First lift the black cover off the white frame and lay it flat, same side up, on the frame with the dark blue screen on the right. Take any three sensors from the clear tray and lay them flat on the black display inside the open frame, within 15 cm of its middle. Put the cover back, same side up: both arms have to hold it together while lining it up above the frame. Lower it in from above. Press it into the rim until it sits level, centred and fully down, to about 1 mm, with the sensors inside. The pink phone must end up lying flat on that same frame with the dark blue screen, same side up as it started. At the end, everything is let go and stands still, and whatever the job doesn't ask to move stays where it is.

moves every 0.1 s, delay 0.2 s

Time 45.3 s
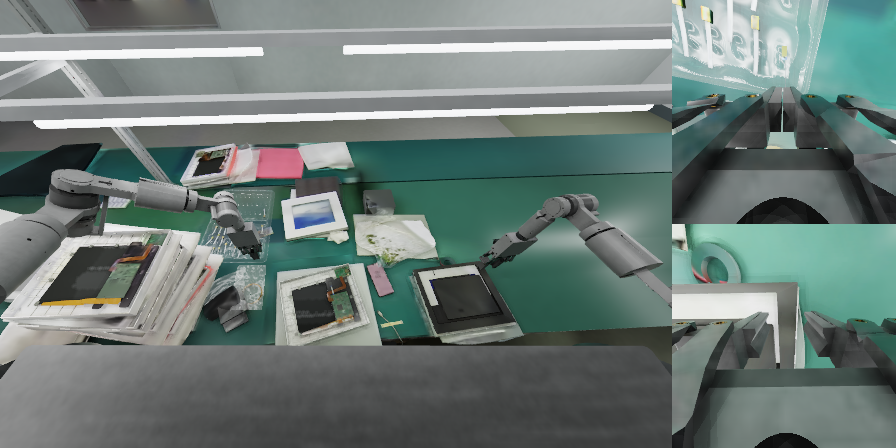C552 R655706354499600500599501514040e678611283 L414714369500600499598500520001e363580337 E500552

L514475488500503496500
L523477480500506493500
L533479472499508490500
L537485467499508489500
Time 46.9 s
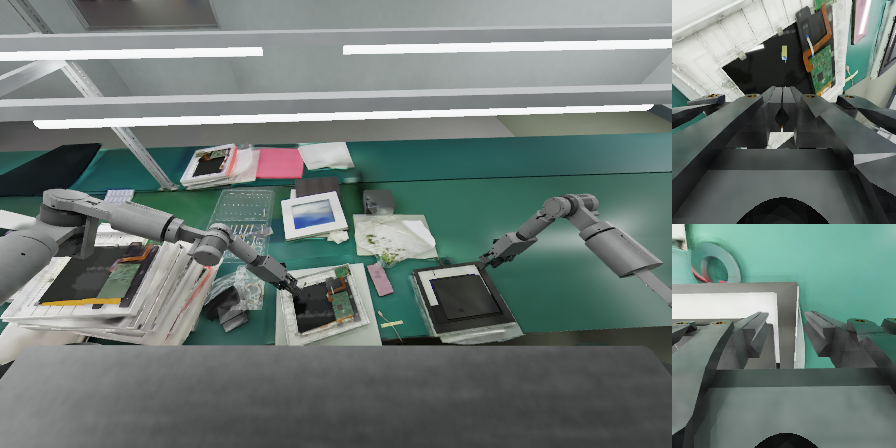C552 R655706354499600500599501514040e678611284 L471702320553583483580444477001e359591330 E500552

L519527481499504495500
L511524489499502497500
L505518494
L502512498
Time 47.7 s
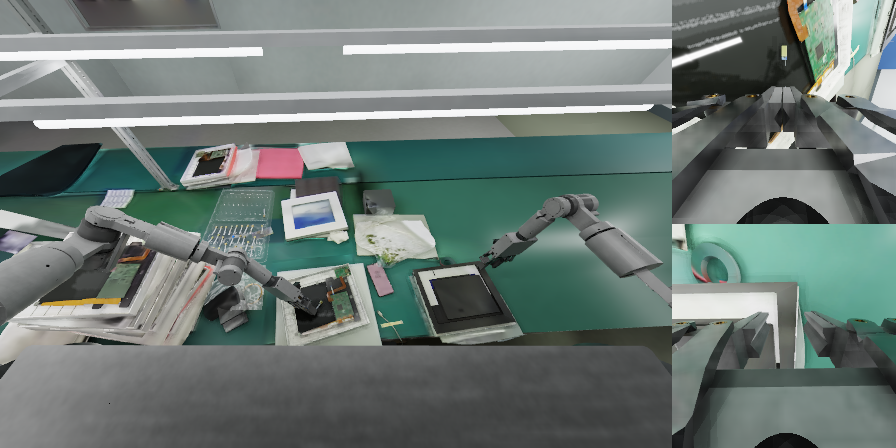C552 R655706354499600500599501514040e678611284 L480716311559577477573437473002e369601328 E500552

Le497504496
hold
hold
hold
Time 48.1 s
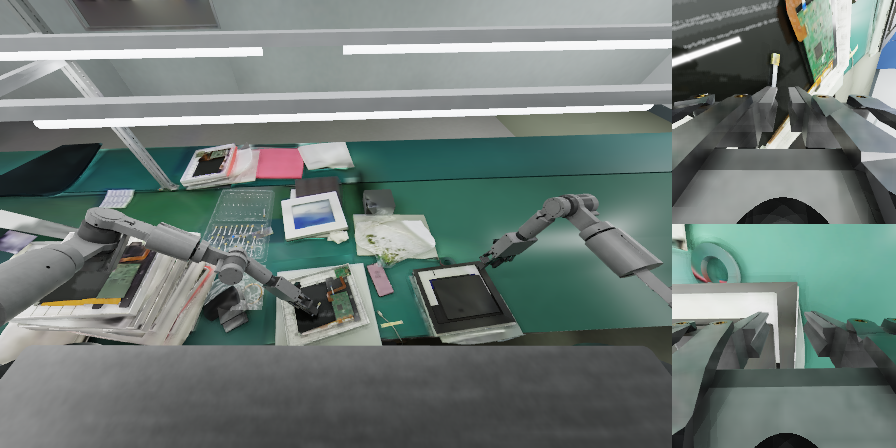C552 R655706354499600500599501514040e678611284 L481715311559577477572436473012e369601328 E500552

L499500498
L499499495
L497498492
L496498491
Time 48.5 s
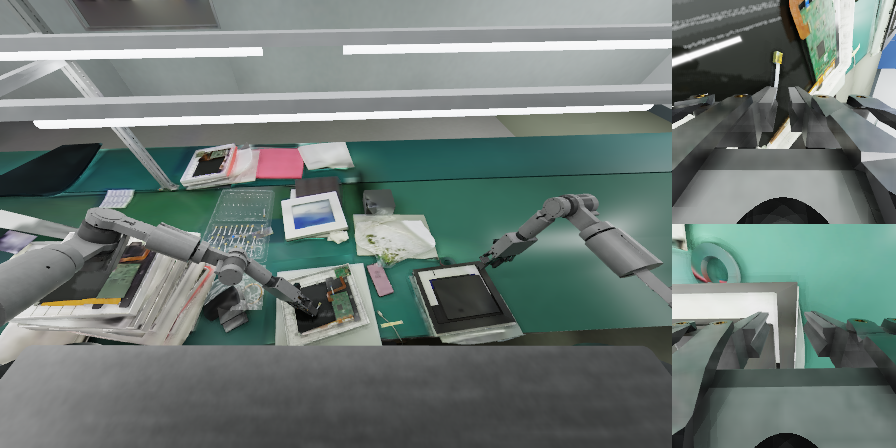C552 R655706354499600500599501514040e678611284 L481715310559577477573437473012e368602327 E500552

L497499495
hold
hold
hold
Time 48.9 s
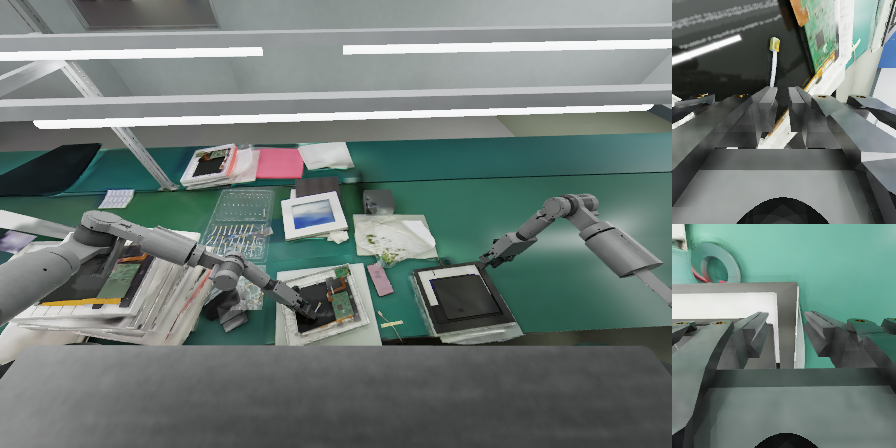C552 R655706354499600500599501514040e678611284 L480715308559577477572437473012e366602326 E500552

L500495500
L500489500
L495482505500499501500
L490477510501499502500
L477484524502498505500
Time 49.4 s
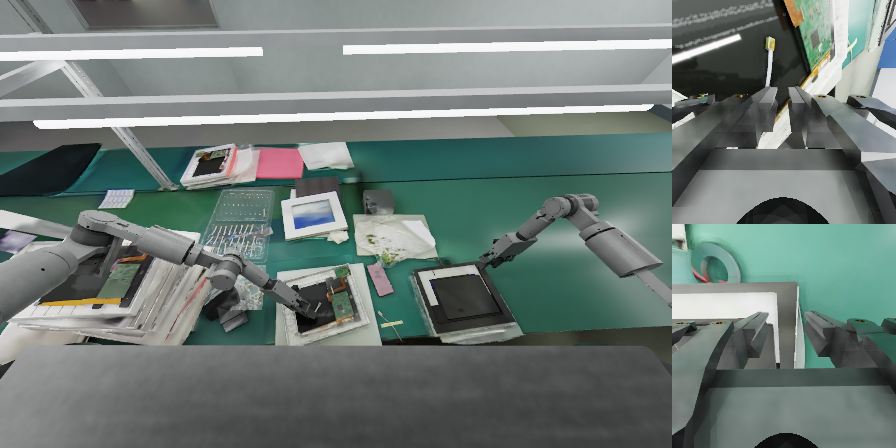C552 R655706354499600500599501514040e678611284 L478709308558578477574437474012e363599327 E500552

L466491537502496508500
L459495544502495510500
L456496548502495510500
L455497549502495510500
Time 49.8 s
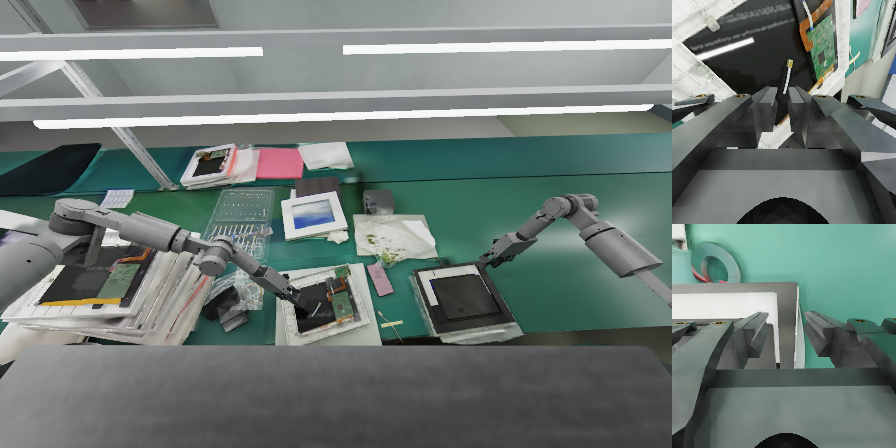C552 R655706354499600500599501514040e678611284 L466705320551584481580446476012e358591329 E500552

L454498548502495511500
L454498548502494511500
L455499548502494510500
L456500547503495510505
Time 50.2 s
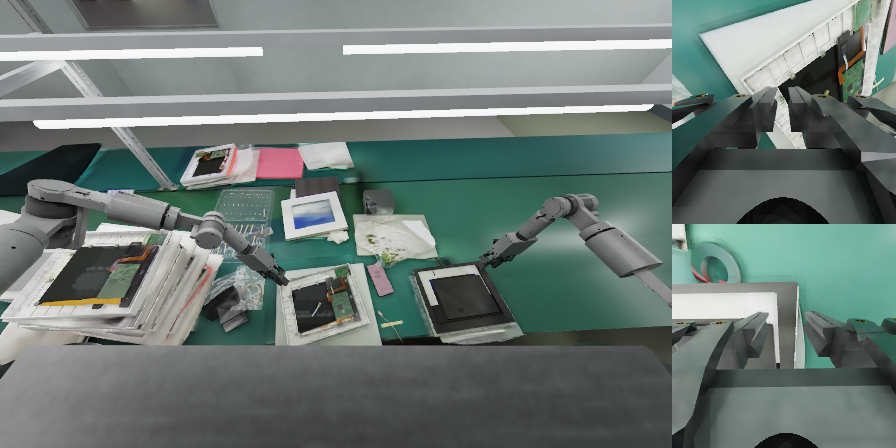C552 R655706354499600500599501514040e678611284 L447705341538591487590460481012e354582332 E500552

L454500548503495510505
L455501546502495510505
L454502547502495511500
L456504547502495510500
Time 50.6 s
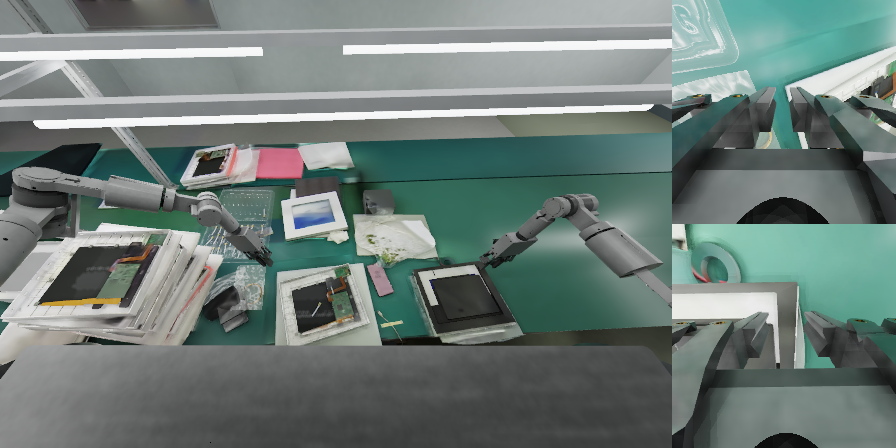C552 R655706354499600500599501514040e678611284 L426705361524597493596475487016e354577334 E500552

L456505546502495510500
L458508543502495510500
L459510543502495510500
L468514533501496507500
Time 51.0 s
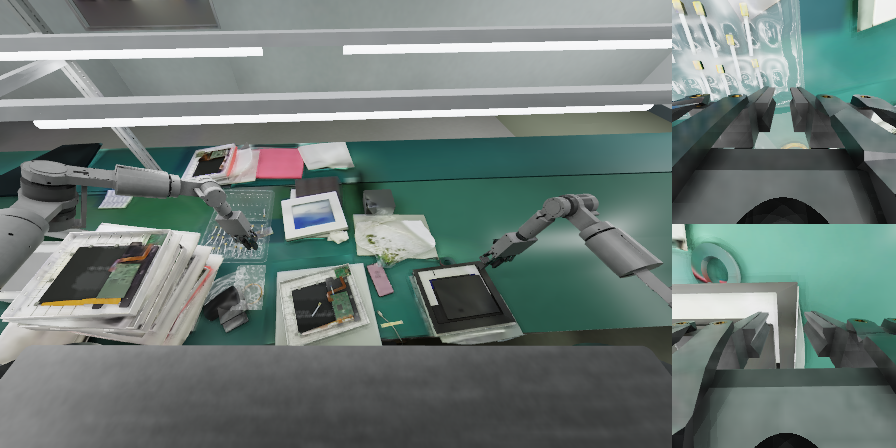C552 R655706354499600500599501514040e678611283 L404708384507600498600493495017e361577337 E500552

L477517524501497505500
L489515512500499503500
L497512503
L500506500
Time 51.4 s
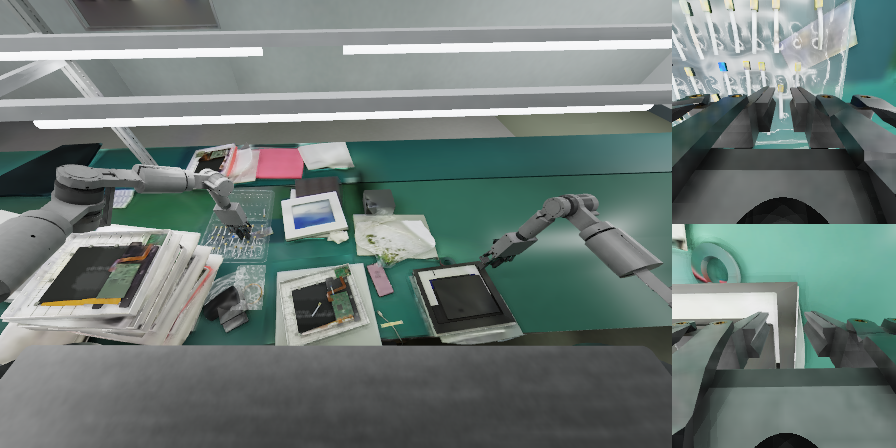C552 R655706354499600500599501514040e678611283 L396713394501600500600499497017e368580338 E500552

L500502499
hold
hold
L500503498
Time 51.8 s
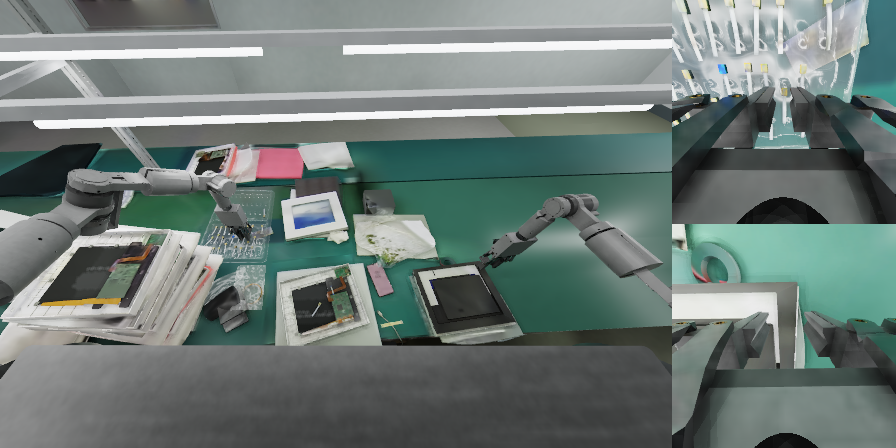C552 R655706354499600500599501514040e678611283 L395714394500600500600500497017e370583338 E500552

L501504497
L501511497
L501518497
L501516497
L500511499
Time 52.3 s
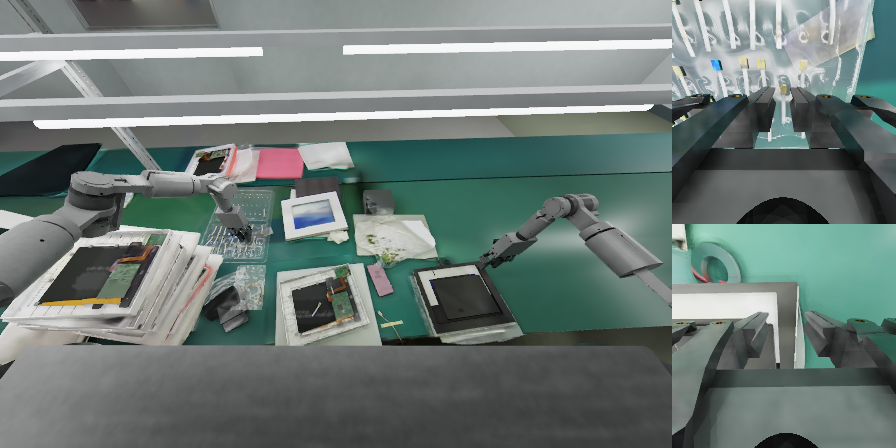C552 R655706354499600500599501514040e678611283 L396718393500600499600500497017e372585338 E500552

L500507500
L501504499
L500502499501499500489
L500501499501499500489
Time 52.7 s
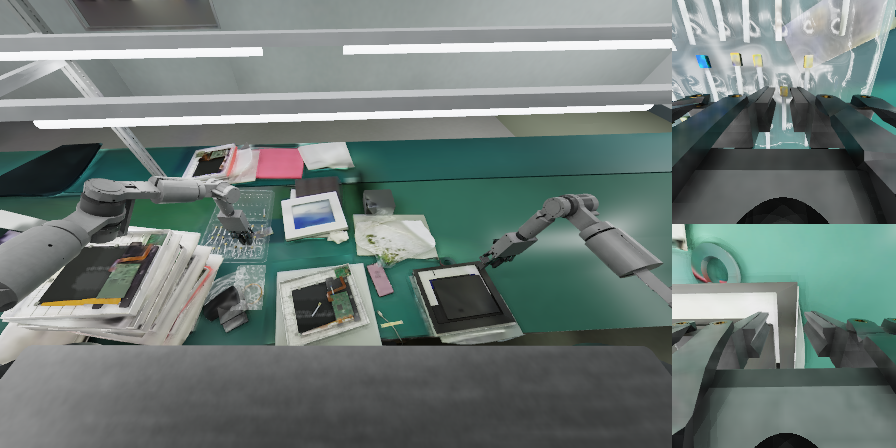C552 R655706354499600500599501514040e678611283 L396722392500600499600500497017e374588337 E500552

L500500500500501500494
hold
hold
hold
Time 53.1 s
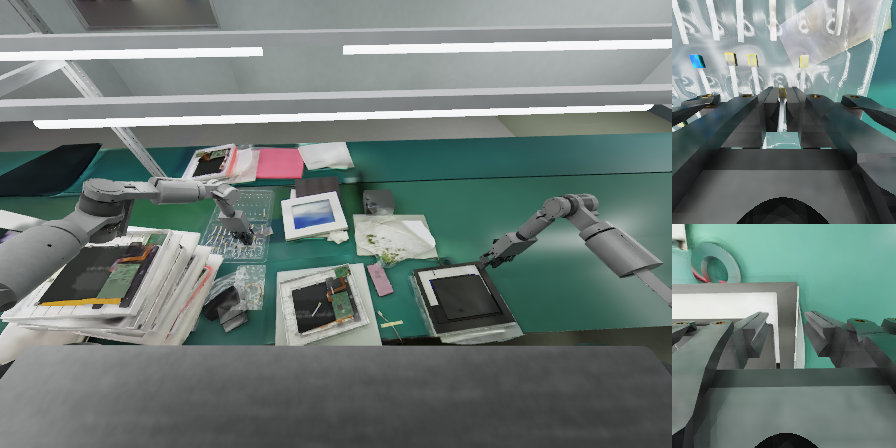C552 R655706354499600500599501514040e678611283 L397722392501600500600499497007e373588337 E500552

L500501500500500500506
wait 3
L500494500
L501489499
L509477493500499500500
L517467487500498500500
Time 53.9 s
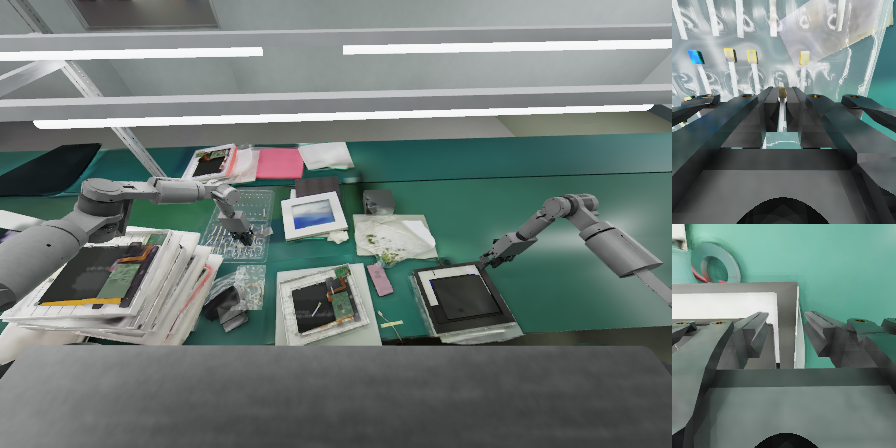C552 R655706354499600500599501514040e678611283 L397721391501600499600499498007e371585337 E500552

L530469477501497500500
L543473467501495500500
L547480463500495500500
L549488461500496500500
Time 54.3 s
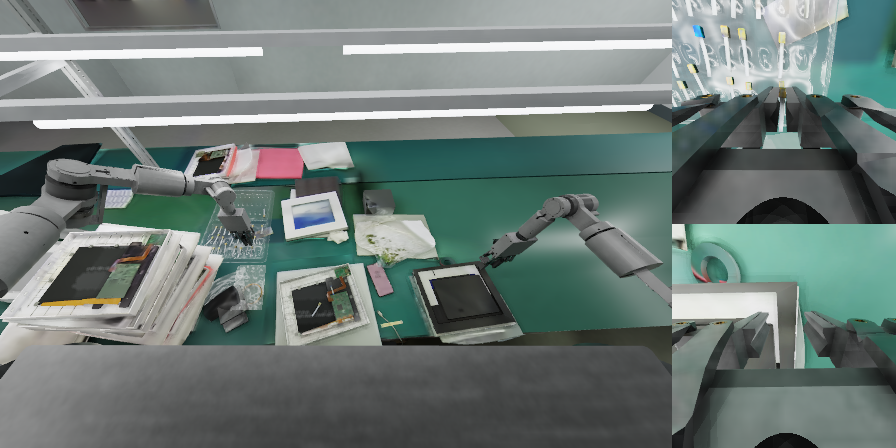C552 R655706354499600500599501514040e678611284 L409708380500600499600500506007e366576339 E500552

L552493458500496500500
L553496458500496501500
L552499458500495500500
L553501457500495500500
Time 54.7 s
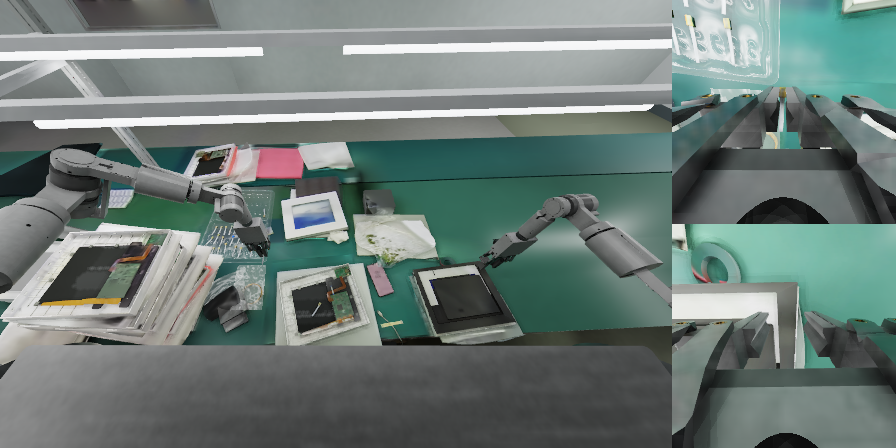C552 R655706354499600500599501514040e678611284 L431704362500600499599500514007e373573342 E500552

L553503457500495500500
L553505457500496500500
L553510457500496500500
L553514457500495500500
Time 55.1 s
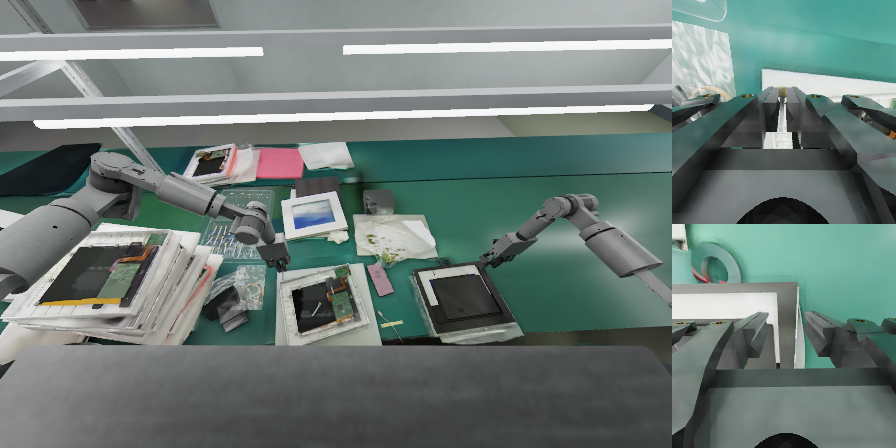C552 R655706354499600500599501514040e678611284 L457705342500600499597500524007e392579342 E500552

L544520463500496500500
L534525470500497500500
L522524481
L512521489
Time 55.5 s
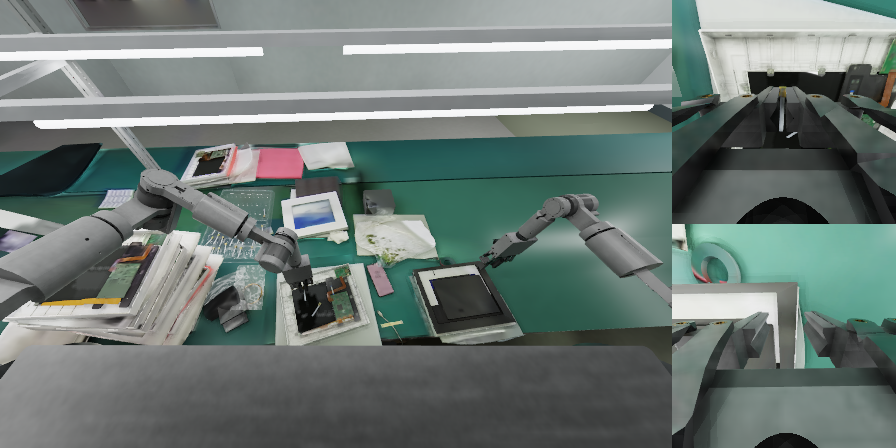C552 R655706354499600500599501514040e678611284 L475713328500600499596500529007e407587339 E500552

L505514495
L501509498
L500504499500500500514
L500501500500500500514
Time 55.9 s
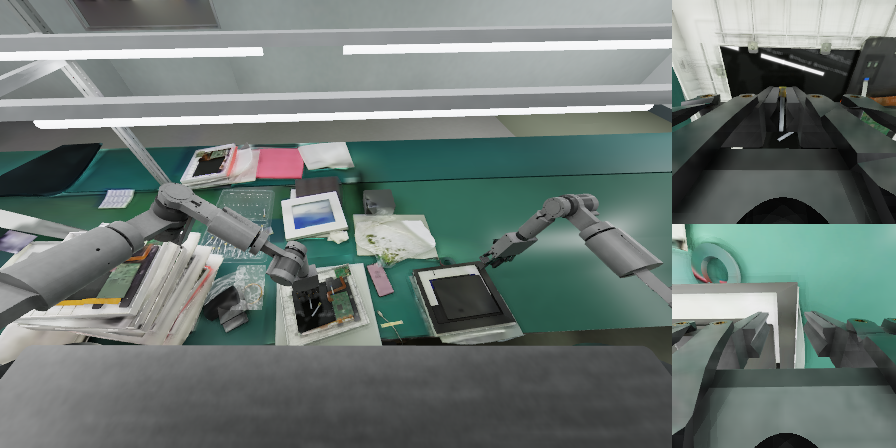C552 R655706354499600500599501514040e678611284 L476718327500600499595500530008e412591336 E500552

L501500500500500500512
hold
hold
hold
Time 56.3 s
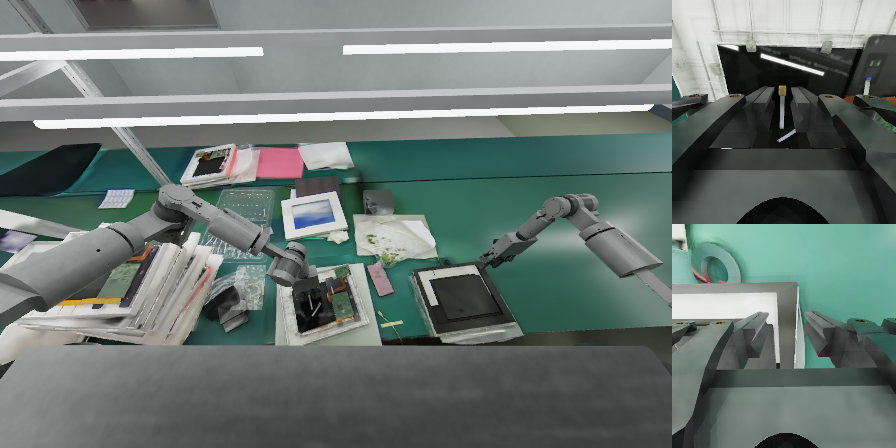C552 R655706354499600500599501514040e678611284 L476719326500600499595500530019e411591336 E500552

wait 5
L499496501
L498491501
L490482509500501500500
L481475514
L467477524501503500500
L455481532501505500500
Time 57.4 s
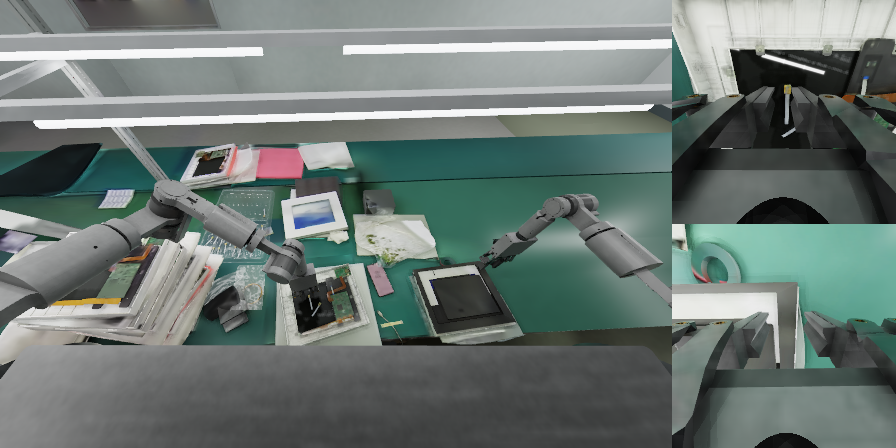C552 R655706354499600500599501514040e678611283 L470711329500600499596501528019e403586339 E500552

L450487535500505500500
L447490537500505500500
L446494537500504500500
L446497537500504500500
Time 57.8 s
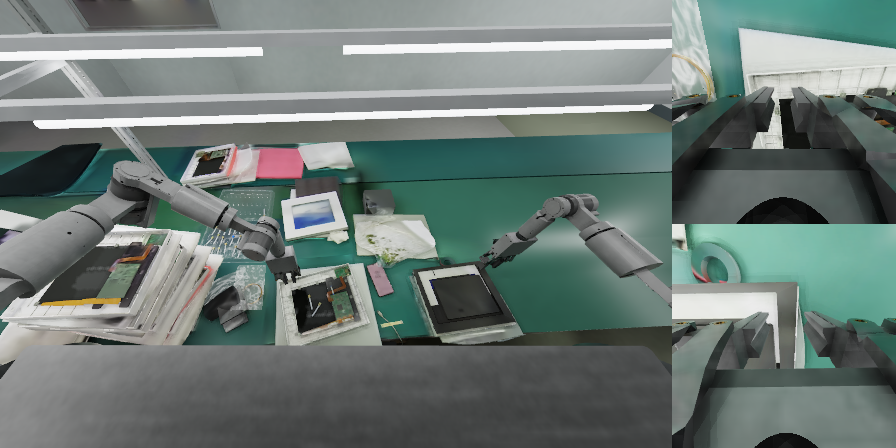C552 R655706354499600500599501514040e678611284 L451706343500600499598500520019e388579342 E500552

L447499535500504500500
L447499536500504500500
L447501535500505500500
L447502535500504500500
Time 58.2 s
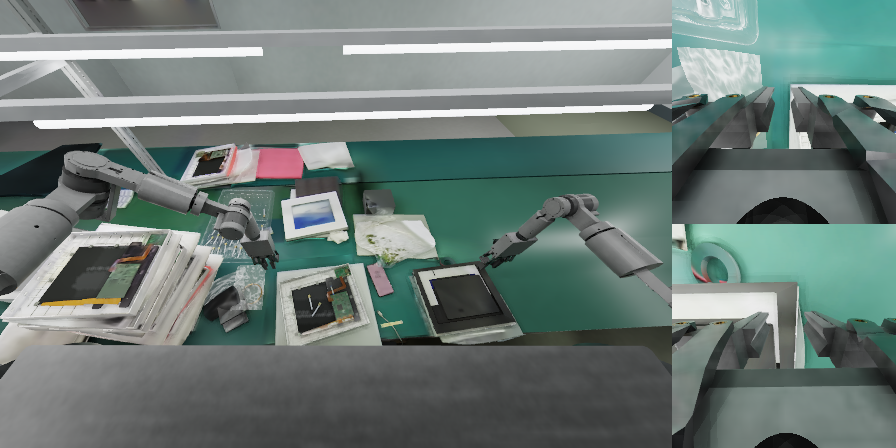C552 R655706354499600500599501514040e678611284 L429705357500600498599500511019e371573341 E500552

L446504536500504500500
L448505535500505500500
L450509533500504500500
L452512531500503500500
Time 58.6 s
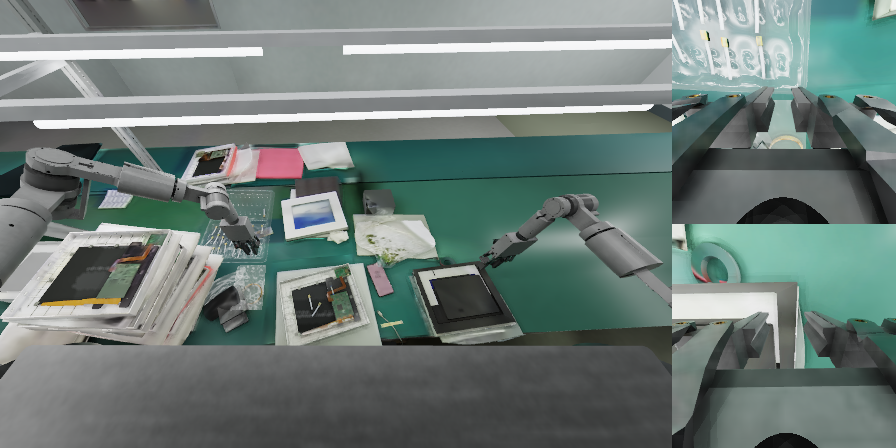C552 R655706354499600500599501514040e678611283 L406706374500600500600500501019e361571339 E500552

L465515522
L475518516500501500500
L488515507
L496510502
